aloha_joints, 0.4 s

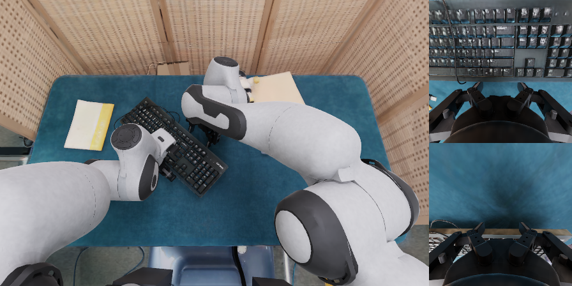R joints 6 48 23 -87 5 121 14, 568 85 53, -33 24 -91, -61 -79 1, 81. L joints -13 12 6 -150 -10 164 -5, 443 207 50, 5 -3 -100, -61 -79 -1, 85. Camera 241 4 854, 36 3 -93, 8 -100 0
[-0.223, 0.201, 0.112, -2.615, -0.167, 2.863, -0.081, 1.00, 0.109, 0.836, 0.395, -1.525, 0.084, 2.105, 0.239, 0.95]

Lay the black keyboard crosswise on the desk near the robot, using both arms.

[-0.392, 0.096, 0.120, -2.693, -0.081, 2.919, -0.485, 1.00, 0.041, 0.743, 0.459, -1.701, 0.098, 2.053, 0.069, 0.95]
